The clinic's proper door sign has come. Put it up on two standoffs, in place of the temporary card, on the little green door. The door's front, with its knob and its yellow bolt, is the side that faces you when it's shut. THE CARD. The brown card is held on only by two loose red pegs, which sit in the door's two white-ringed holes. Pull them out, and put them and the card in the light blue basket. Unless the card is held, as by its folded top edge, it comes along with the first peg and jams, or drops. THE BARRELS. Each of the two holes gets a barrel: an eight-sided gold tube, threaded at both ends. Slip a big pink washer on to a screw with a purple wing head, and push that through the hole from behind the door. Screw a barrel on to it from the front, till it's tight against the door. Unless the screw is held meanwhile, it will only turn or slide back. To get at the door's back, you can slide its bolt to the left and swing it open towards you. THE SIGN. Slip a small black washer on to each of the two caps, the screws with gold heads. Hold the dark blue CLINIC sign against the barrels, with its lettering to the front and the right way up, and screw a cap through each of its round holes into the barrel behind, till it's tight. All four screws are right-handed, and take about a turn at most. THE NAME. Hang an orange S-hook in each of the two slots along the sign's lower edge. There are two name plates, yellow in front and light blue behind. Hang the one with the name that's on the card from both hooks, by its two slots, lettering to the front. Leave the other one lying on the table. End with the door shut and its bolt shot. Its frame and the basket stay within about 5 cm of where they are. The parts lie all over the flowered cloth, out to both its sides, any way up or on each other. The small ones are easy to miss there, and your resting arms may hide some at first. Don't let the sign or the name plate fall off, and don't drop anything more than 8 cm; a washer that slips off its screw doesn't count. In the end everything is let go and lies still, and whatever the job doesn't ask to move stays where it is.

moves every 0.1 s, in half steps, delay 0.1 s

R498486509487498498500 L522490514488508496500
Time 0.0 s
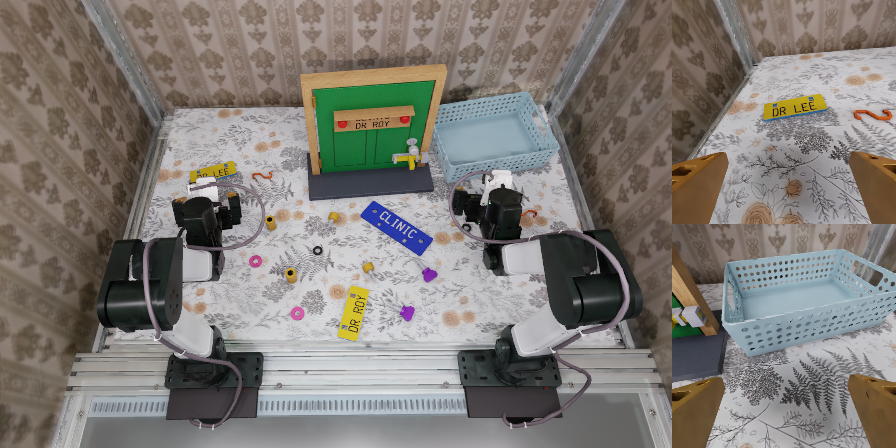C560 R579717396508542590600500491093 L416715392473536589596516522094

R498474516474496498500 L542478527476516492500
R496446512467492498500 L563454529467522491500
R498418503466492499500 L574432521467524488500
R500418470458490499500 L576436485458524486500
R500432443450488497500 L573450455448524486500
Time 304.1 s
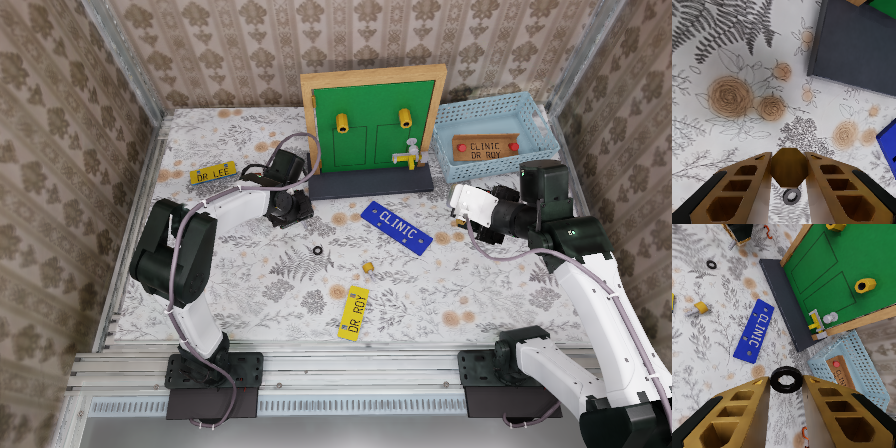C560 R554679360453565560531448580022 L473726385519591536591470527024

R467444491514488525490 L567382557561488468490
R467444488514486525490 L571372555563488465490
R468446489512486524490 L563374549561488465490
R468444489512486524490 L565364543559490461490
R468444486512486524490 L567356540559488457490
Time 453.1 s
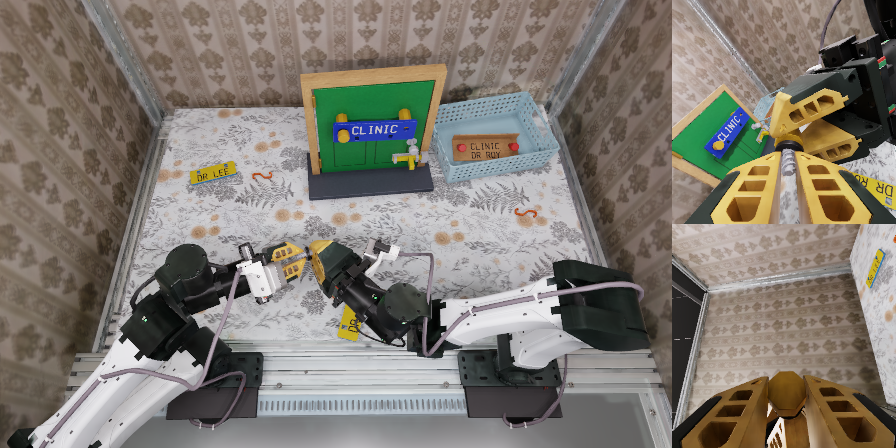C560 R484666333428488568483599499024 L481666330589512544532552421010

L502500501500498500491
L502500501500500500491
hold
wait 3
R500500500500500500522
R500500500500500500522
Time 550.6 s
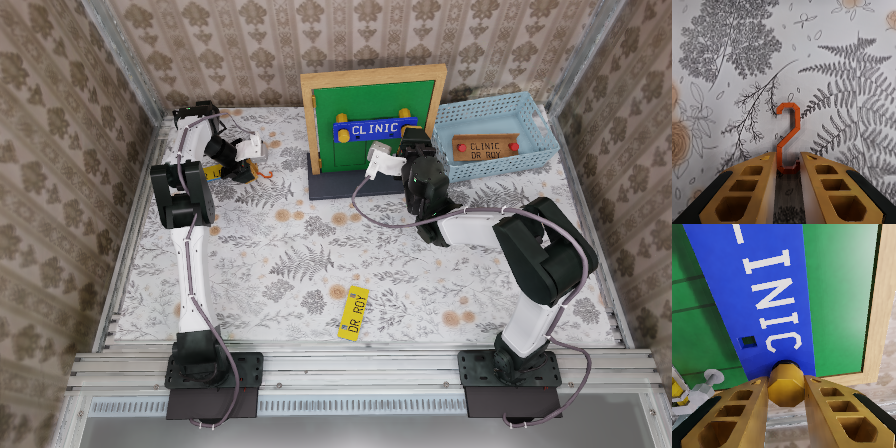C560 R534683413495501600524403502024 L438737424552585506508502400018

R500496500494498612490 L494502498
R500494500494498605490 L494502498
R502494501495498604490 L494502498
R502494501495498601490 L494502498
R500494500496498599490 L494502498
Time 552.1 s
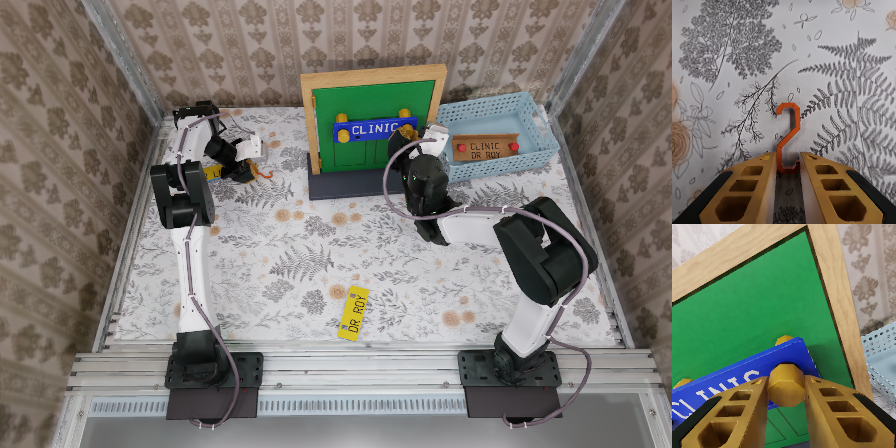C560 R532683413492503600589545506024 L438737424552585506508502400018

R504496501496500599490 L494502498
R504496501496500599490 L494502498
R504496501496500599490 L494502498
R504496501496500599490 L494502498
R504496501495500604490 L494502498
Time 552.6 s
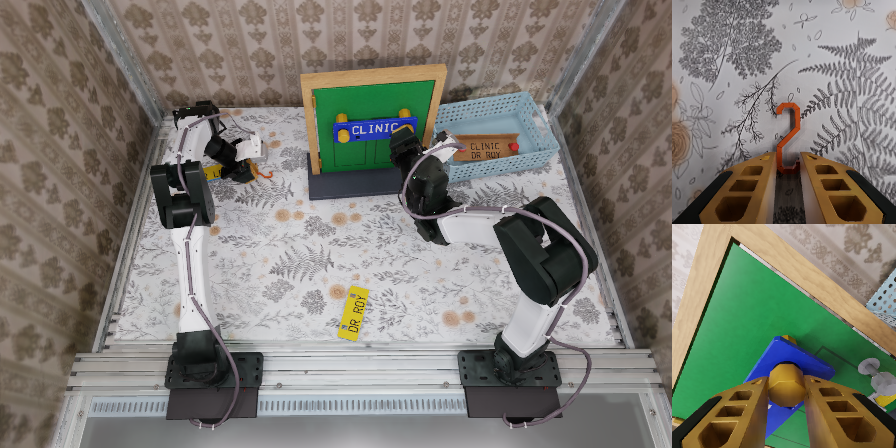C560 R531682413491503600553585502023 L438737424552585506508502400018

R500500500500500500490 L494502498
R500500500500500500490 L494502498
R500500500500500493490 L494502498
L494502498
L494502498
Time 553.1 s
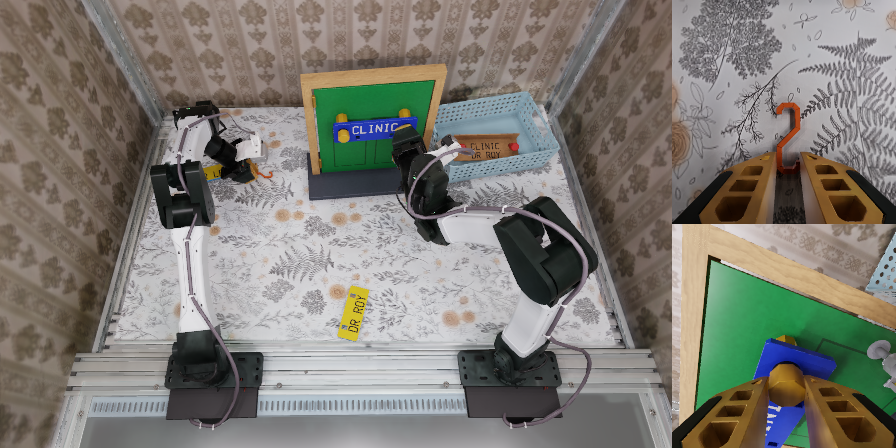C560 R531682413490503600537593501023 L438737424552585506508502400018

R503500500501502496519 L494502498
R503500500501502496519 L494502498
R502500501501502496517 L494502498
L494502498
L494502498
R501504498 L494502498
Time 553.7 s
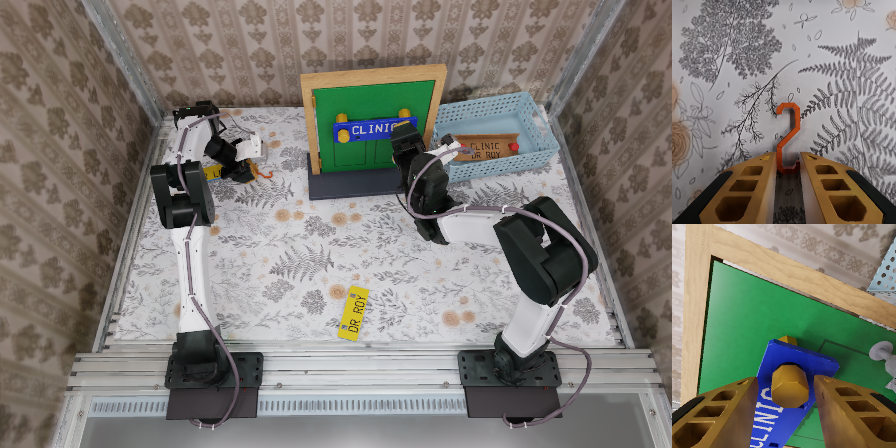C560 R531681413490502600538593502041 L438737424552585506508502400018

R501504496 L494502498
R502504491 L494502498
R503504492 L494502498
R505504494 L494502498
R505504494 L494502498
R505504494 L494502498
R505504494 L494502498
R505504494 L494502498
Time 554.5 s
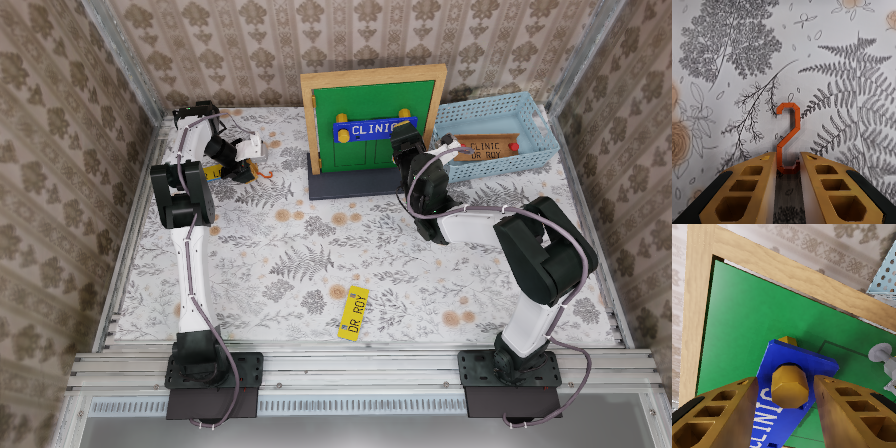C560 R531682413491502600539592501041 L438737424552585506508502400017

R503502492 L494502498
R502500494 L494502498
R501494496 L494502498
R500490497 L494502498
R500490497 L494502498
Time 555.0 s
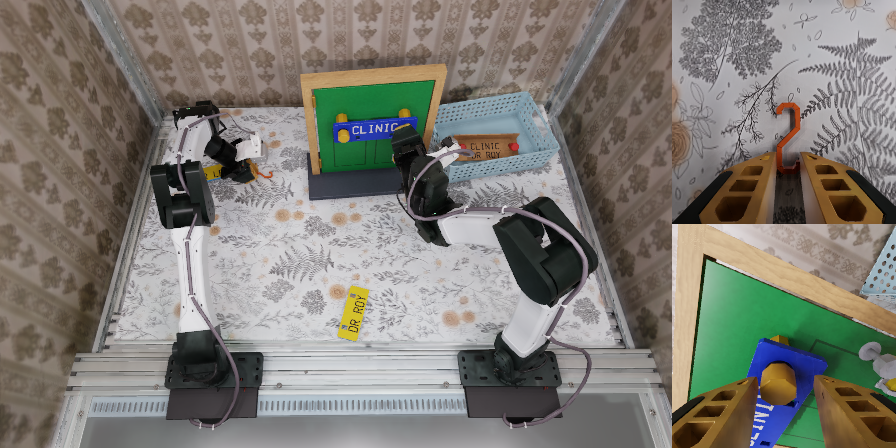C560 R532683413492504600540592500041 L438737424552585506508502400017

R500490497 L494502498
R500490497 L494502498
R498490499 L494502498
R500490500 L494502498
R500492500 L494502498
R500492500 L494502498
R500494500 L494502498
R500496500 L494502498
L494502498
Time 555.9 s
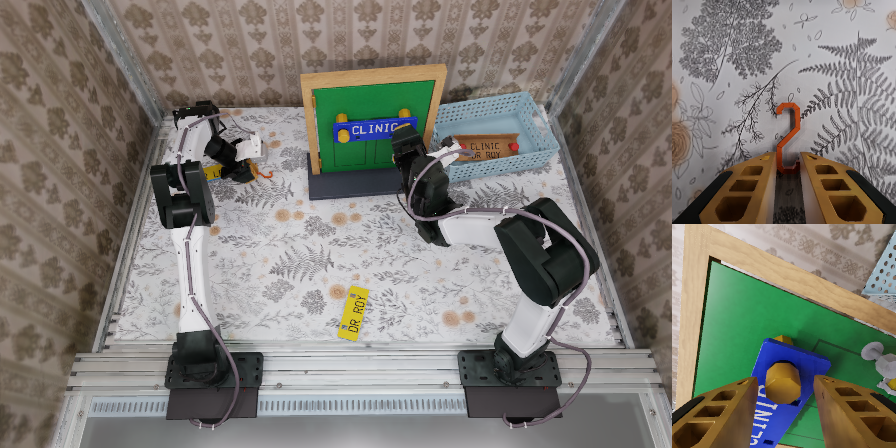C560 R532682412491503600540592500041 L438737424552585506508502400017

L494502498
L494502498
L494502498
L494502498
L503474490500506507490
L510446480501508508490
L515424474501510508490
L538422456503522512490
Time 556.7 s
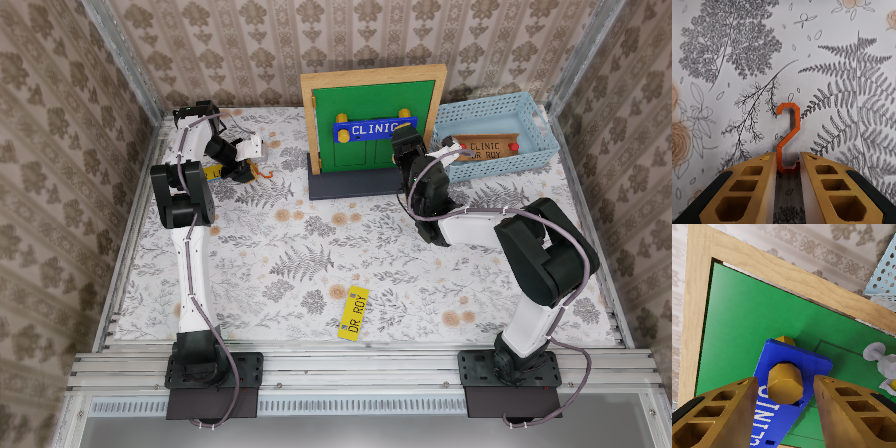C560 R532682413491503600539592501041 L438736424552586505508501400018

L558420446506530515490
L563420445509534514490
R497500470498494499500 L564424451518536513490
R496500442496490495500 L560434453520538513490
R493496430496488495500 L548444459522534511490
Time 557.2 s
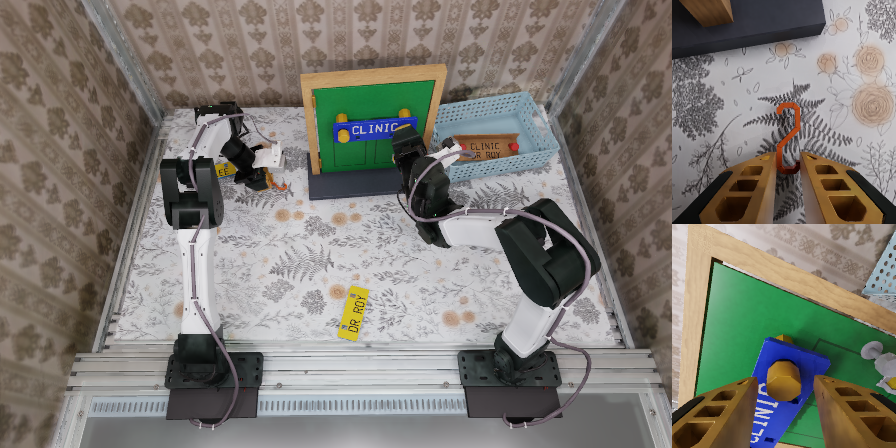C560 R532682410490503599540592501041 L450733412544589493490497401017

R485494439495484486500 L551446468529536511490
R481508451490480477500 L554446468532536511490
R481526461485480469500 L549446474532534511490
R477540460482476464500 L556442479536534509490
R472546457480472460500 L560442480540536507490
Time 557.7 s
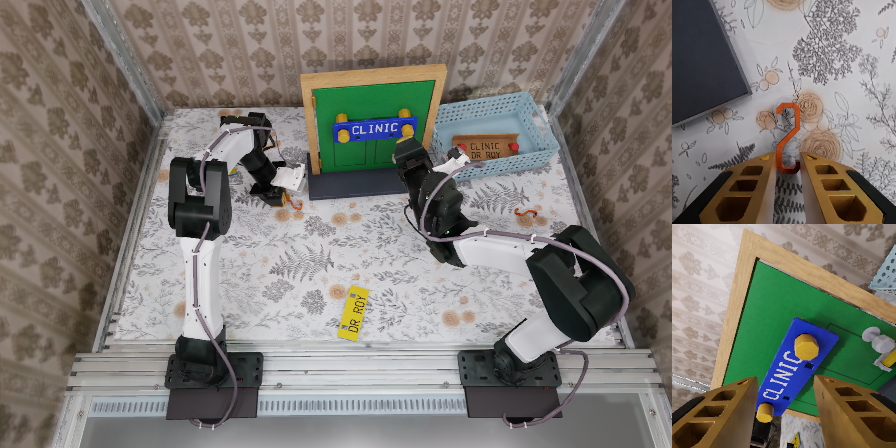C560 R531677399483502598543590506041 L462732400536593489469500405018

R473548460479472462500 L552446481535532506490
R473546455480470460500 L559442484539532504490
R473550453481468458500 L564442488543532502490
R475554454481470461500 L556444489539528501490
R477556450481470461500 L563438492543528499490
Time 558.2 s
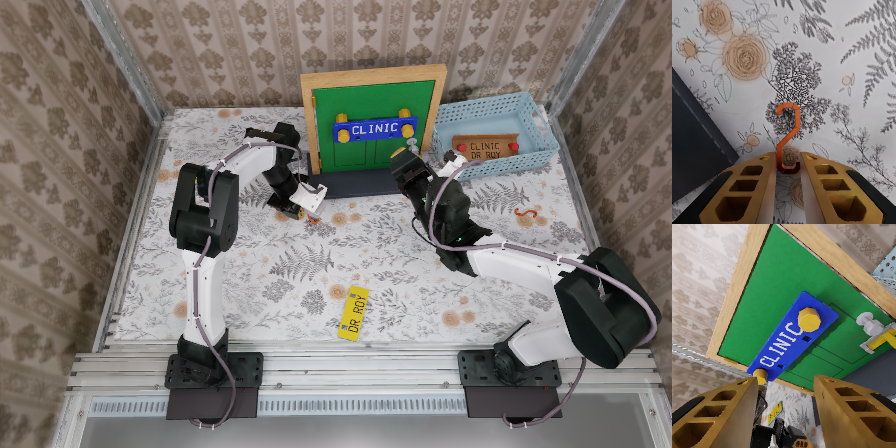C560 R528678391470511595556582508041 L474731390529596494450509414018

R478556446481468461500 L569436494544528498490
R481554448483470462500 L564438495542526497490
R481554446485468464500 L570434493545528493490
R483558442483466462500 L572432491546526492490
R486560442483466465500 L567432490544524491490
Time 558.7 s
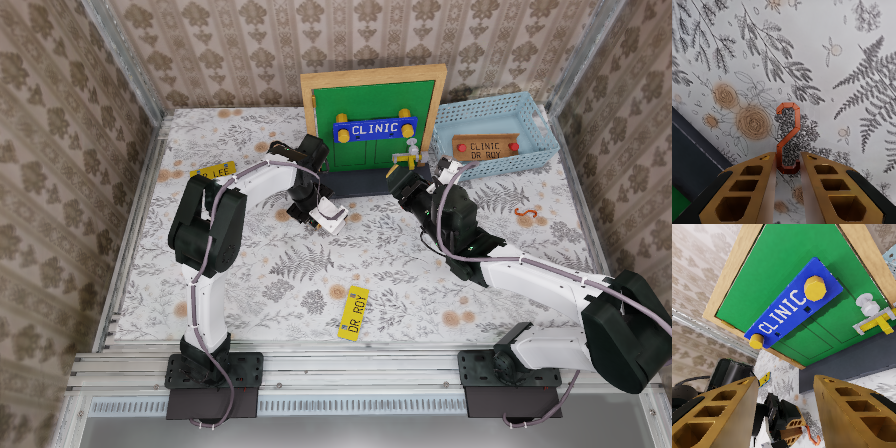C560 R526681382459520589567573514041 L486728383527596503436521426018

R487558438483466465500 L572428487544524488490
R489560434483464465500 L574426485545524486490
R489560434483466465500 L569428484542524487490
R493562432485466466500 L570428477544524485490
R493564430484464468500 L569428474543524482490
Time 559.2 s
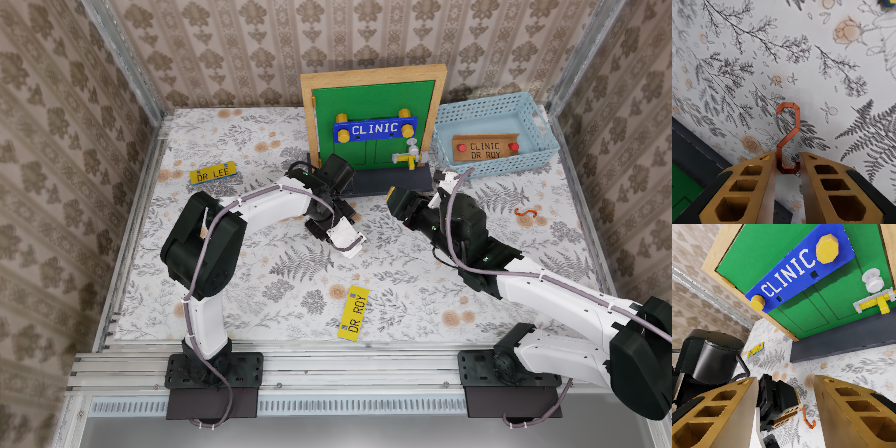C560 R525684372448530580573564524041 L499725373531594513425532442017

R495564429484464468500 L565428469543524482490
R498564426484464468500 L565426466543524479490
R499564424485462469500 L563426462543524479490
R501566421484462471500 L561428458541524478490
R504566421484462471500 L559430454542526477490
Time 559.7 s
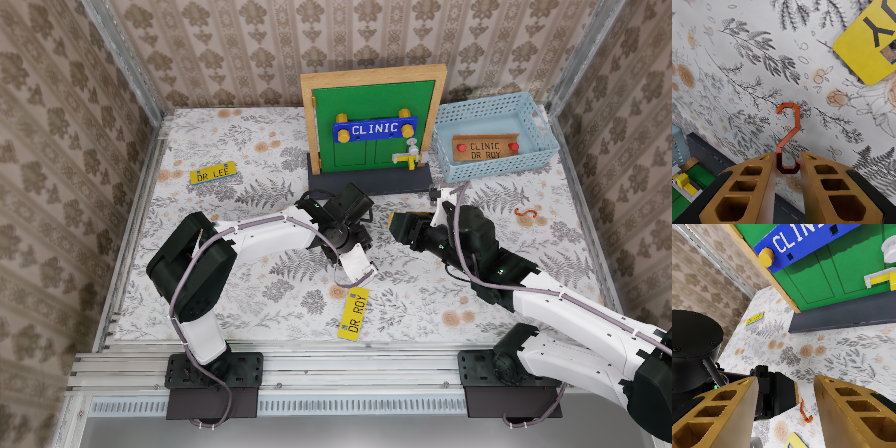C560 R525689361439539568575555536041 L508722359537590521418542462017

R504564418484462471500 L554432451541526475490
R506566418484462471500 L551432448539524474490
R505558436485470476500 L544432475534516475490
R509560434484470478500 L540432473532516474490
R510560430484468478500 L536434465533518472490
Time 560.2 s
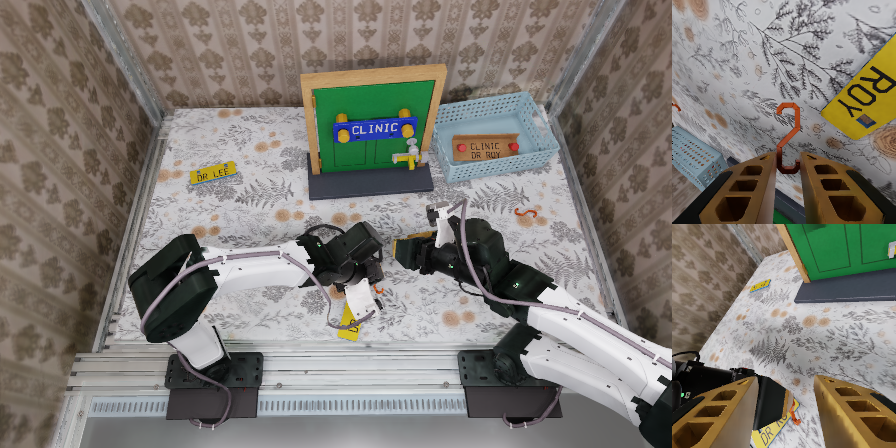C560 R526694349432548556573548548041 L514721344545586525415550482017

R514560418485464476500 L536436445533522472490
R509550434487470480500 L536434462527518473490
R511554431484468481500 L535432466528516469490
R513560425483466480500 L530434460529518467490
R517562413483462480500 L526438442532522467490
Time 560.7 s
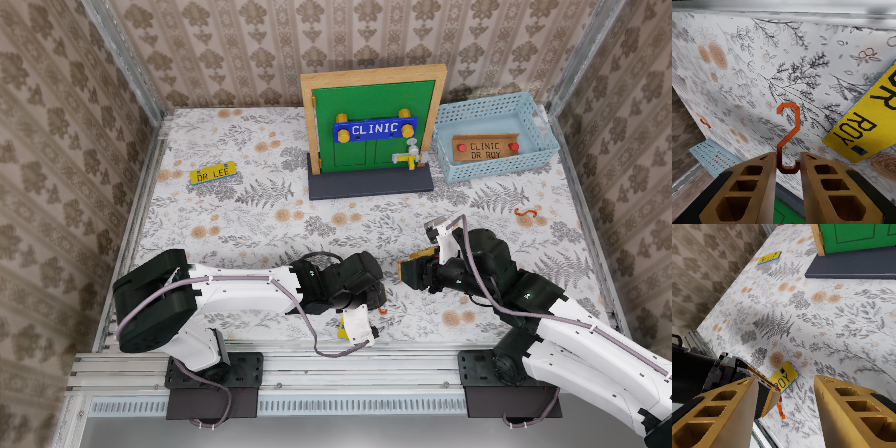C560 R528698339428554544569544557041 L515721331553581526417555498017

R520564406483458480500 L533434459525518469490
R519564404483458480500 L535432493520506470490
R520564410483460480500 L534432518516498472490
R515554426483468482500 L529436521514498475490
R507552443484476485500 L524440518512498477490
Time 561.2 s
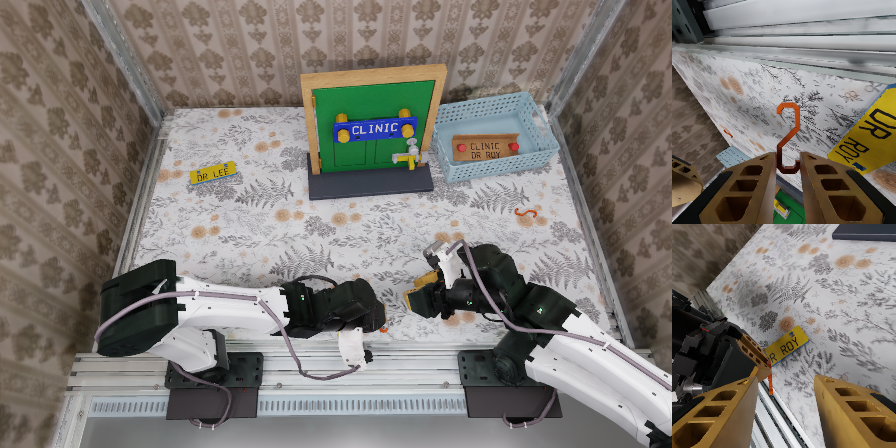C560 R531704327425559528559542569041 L516720322559576525420559510017

R497550453484480488500 L524440515511498478490
R494552458486482489500 L522448514510498483490
R494544468487486490500 L516466509507500488490
R492534477489490494500 L511480506505500494490
R490526483491492496500 L509486504
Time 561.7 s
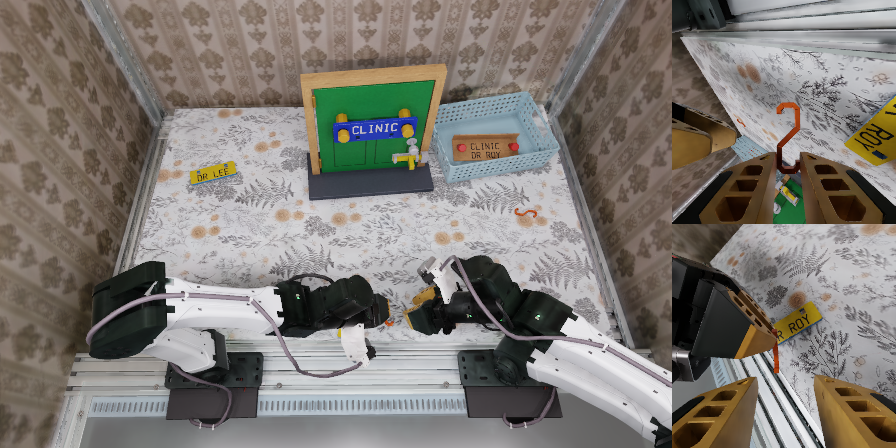C560 R530711320425563519553542574041 L518714324565570529425564513017

R489526484491492496500 L506488502
R488526486491494496500 L506490502
R491524488491496496500 L506490502
R494520491492498497500 L504492501
R498516496492500497500 L504494501
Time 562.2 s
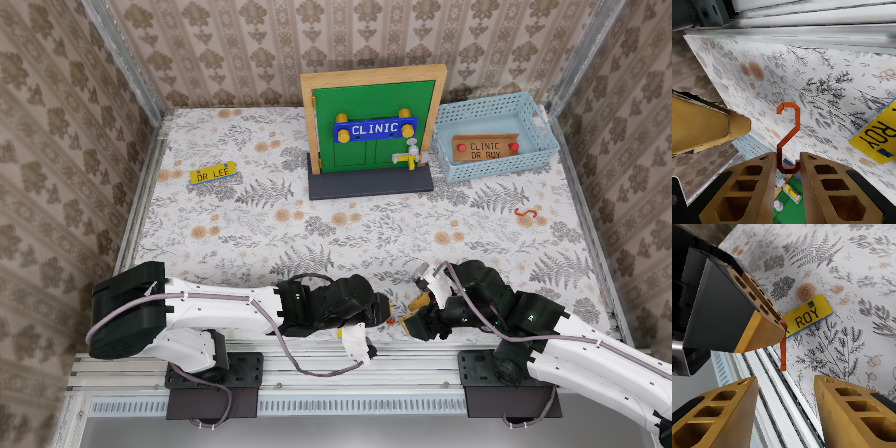C560 R529713318424564514550542576041 L519713324566569530425565514018

R500514497494500495500
R501514498494502495500
R501514498492502494500
R502514497492502494500
R502512497494500495500
